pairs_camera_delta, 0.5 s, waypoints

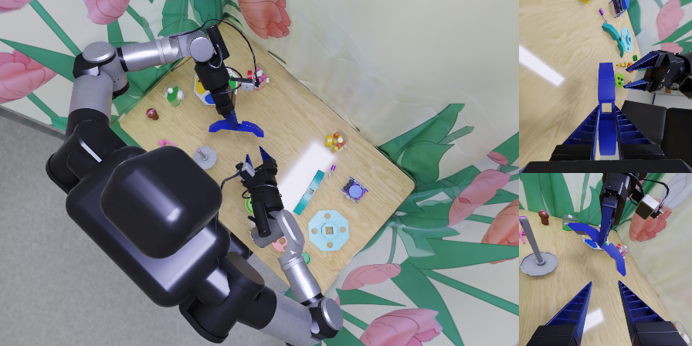R -18 -68 1103, -26 -81 53, 80 -49 -35, 51. L -76 -157 1108, 39 73 57, 1 61 -79, 28. Camera 1235, 0 -13 -99

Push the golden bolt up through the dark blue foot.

R: position x=+44 y=+55 z=+10 rotation rx=-15.9 ry=+0.2 rz=+7.9 grip=+1 | L: position x=+98 y=-24 z=+9 rotation rx=+0.4 ry=+5.0 rz=-13.0 grip=-28
